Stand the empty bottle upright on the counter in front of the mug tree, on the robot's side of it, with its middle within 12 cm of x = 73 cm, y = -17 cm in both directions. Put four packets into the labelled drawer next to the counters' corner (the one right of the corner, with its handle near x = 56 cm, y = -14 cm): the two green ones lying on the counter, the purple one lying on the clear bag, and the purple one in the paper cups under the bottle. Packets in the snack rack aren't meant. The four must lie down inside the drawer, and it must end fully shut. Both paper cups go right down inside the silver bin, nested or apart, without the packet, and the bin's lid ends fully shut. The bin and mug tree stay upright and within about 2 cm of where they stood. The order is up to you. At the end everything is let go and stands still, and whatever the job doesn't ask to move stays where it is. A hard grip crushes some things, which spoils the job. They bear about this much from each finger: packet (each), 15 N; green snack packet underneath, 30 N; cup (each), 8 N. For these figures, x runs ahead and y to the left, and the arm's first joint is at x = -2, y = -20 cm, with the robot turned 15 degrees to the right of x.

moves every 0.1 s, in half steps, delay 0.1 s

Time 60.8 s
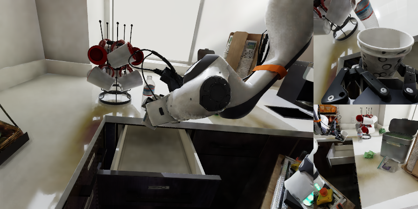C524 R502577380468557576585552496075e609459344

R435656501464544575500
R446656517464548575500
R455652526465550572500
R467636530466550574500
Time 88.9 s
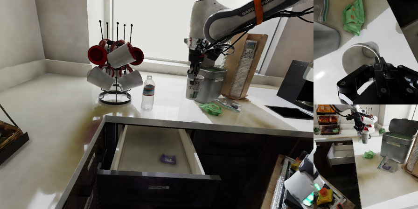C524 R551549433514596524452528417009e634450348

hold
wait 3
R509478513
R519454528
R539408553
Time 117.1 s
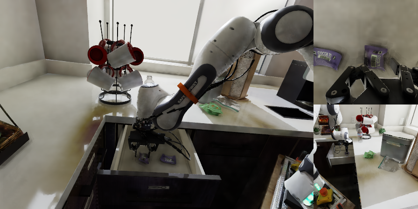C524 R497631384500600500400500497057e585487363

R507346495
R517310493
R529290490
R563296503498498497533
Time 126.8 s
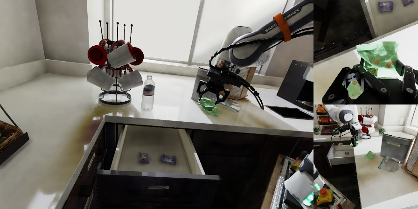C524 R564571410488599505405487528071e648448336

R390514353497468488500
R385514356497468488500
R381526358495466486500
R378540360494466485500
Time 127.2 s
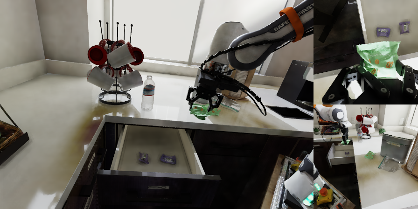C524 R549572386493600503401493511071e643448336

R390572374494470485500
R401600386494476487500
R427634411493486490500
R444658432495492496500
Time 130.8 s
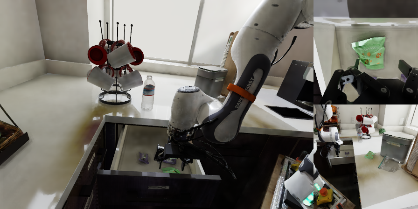C524 R527617360499600500400499497089e604464353

R560300539503488498500
R580320564506478501500
R603364594511466502500
R617402614513458505500
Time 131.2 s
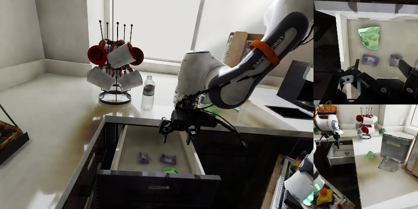C524 R532590369497600504401498490089e623453345

R626436627515452504500
R625456633515450504500
R617464636516450509500
R611468637518450509500
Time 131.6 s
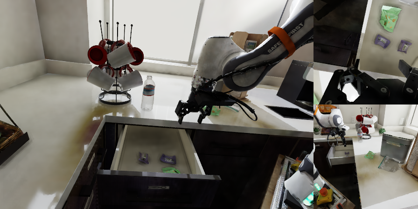C524 R547582390493599511405497468089e637449341

R608468637518448509500
R605466636520448508500
R604466635520448511500
R602464636521448510500
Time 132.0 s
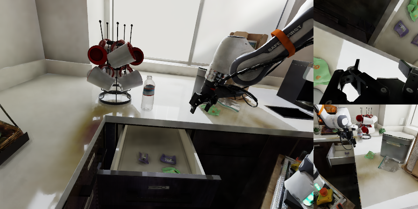C524 R562578413486597517415497447089e645448341

R600468635520446511500
R596470633520446511500
R592482631513460508500
R585492631509474506500
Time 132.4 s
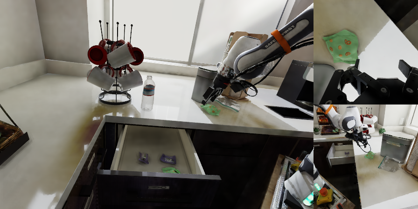C524 R579574435477595522430500428089e649448344

R562502612505484504500
R544512596503490501500
R518516562502492499500
R502514535501494497500
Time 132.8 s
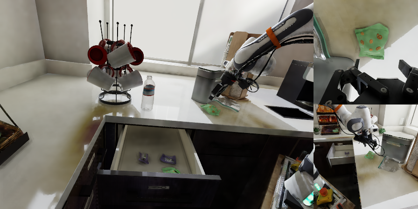C524 R590574450474594523433500426089e649449348

R491510516499494498500
R490504507
R493502505
R496500505
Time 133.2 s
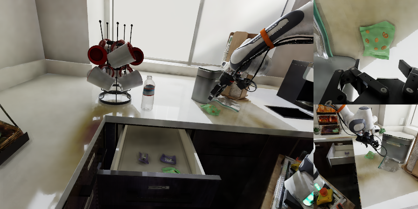C524 R589575451475594523434501425089e647449351

hold
hold
hold
hold
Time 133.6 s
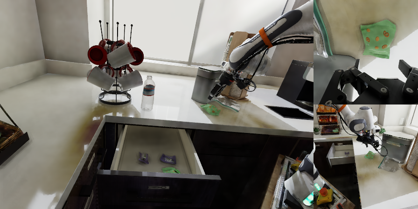C524 R588575452474594522435500424089e646449351

hold
hold
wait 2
R492516506
R481534511
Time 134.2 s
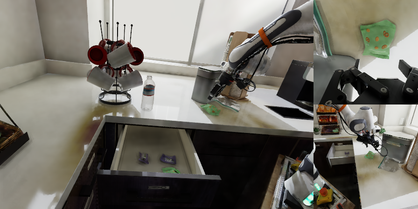C524 R588575452474594522435500424089e644450352

R475554520
R471568529
R476572536505498497500
R482572537505498494500
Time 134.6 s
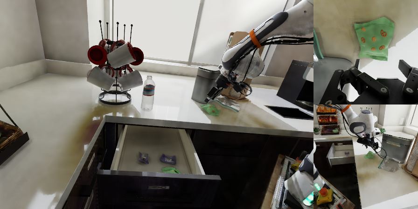C524 R584582452471594519436496423089e637451355

R488564532507500493500
R495554528507502495500
R500534522507502495500
R507518517505502497500
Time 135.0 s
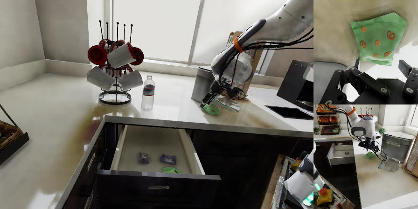C524 R581591455473594519436497423089e627455360

R510506515506502498500
R509500513506502498500
R510498510506502498500
R510498510506502498500
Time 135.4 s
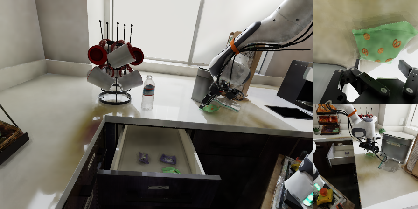C524 R581591456473594520436498423089e625456361

R509500506
R508502502
R506502498
R505502497
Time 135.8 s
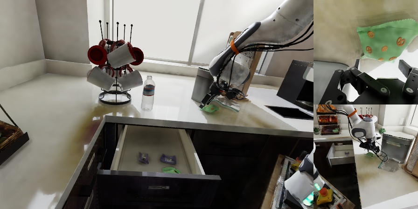C524 R582591457474594522436500423089e625456362

R502502496
R502500496
hold
hold
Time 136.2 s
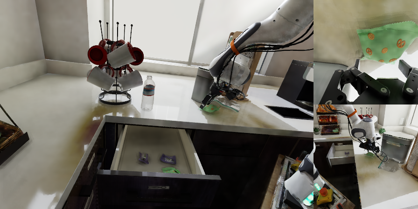C524 R582592457474594522436500423089e625456362

hold
R500498500500500500480
R500498500500500500480
R500498500500500500482
R500498500500500500492
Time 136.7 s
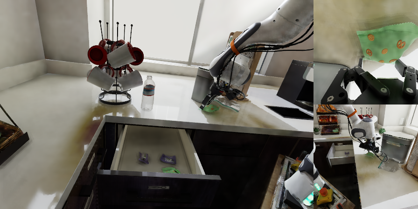C524 R582592457474594522436500423068e625456362

hold
hold
R499480498
R499464498
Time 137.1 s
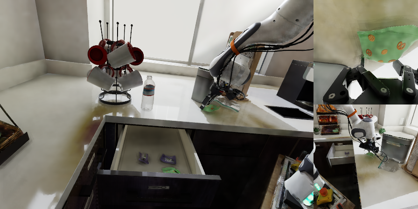C524 R582592457474594522437501423069e626455361

R499436498
R497414492498504504500
R496406483495504506500
R496404476493504507500
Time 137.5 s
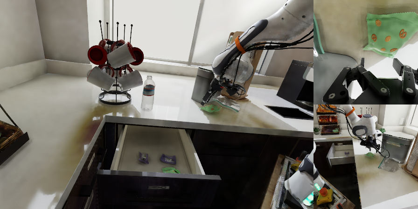C524 R582582460476594525438505422069e631453358

R498432475492504506500
R499460477492506506500
R500486478491506504500
R499500481491506501500
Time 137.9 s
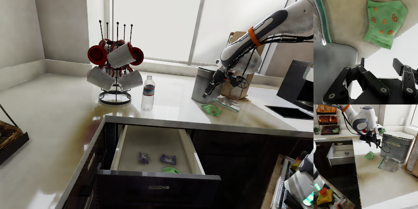C524 R582573458474593524437503422069e639451355

R497504485493504500500
R497504488493504500500
R497500492494504502500
R499498496
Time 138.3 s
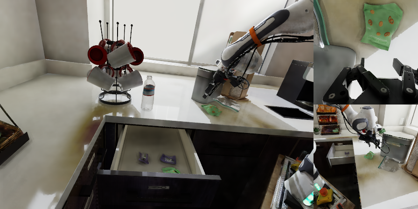C524 R582574457474594522436501423069e640451354

hold
R498496501
R497496502
R497496502
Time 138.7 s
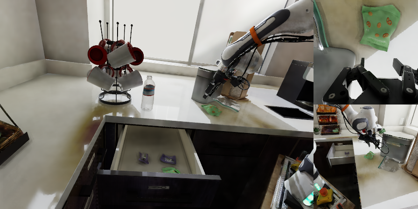C524 R582574456474594522436500423069e640450354

hold
hold
hold
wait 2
R514510488497506495521
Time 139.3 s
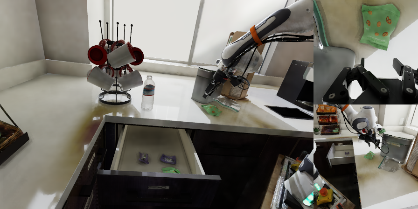C524 R582574456474594522436500423069e640450354

R527516476492514491521
R543524463488520486518
R555530453486524483509
R551538458488520486500
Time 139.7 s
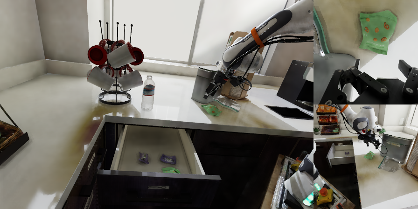C524 R586577453481597518430500429089e641450354

R538544467492516491500
R521548481495510496500
R509552492498504497500
R502552503
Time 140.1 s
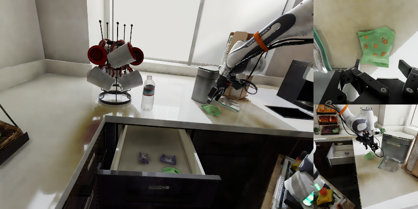C524 R590582449485598514425499434089e641451354

R497554509
R496554515
R495552518506496498500
R498540518506496498500
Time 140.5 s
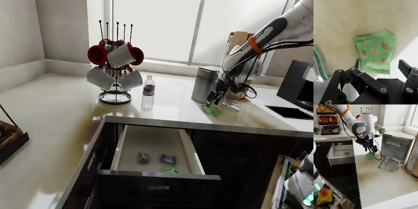C524 R590587448486598513424498435089e636452356

R500528517506496498500
R501518519506496498500
R501512516506496498500
R501510516506496498500
